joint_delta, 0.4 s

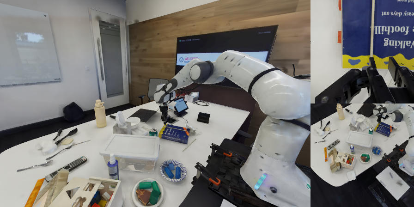R joints -22 67 2 -64 -10 125 -37, 665 -276 99, -16 -7 -98, -36 93 -1, 27. Camera 85 557 621, 61 -72 -32, -76 -65 3

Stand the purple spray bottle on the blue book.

R538351509274512580587504
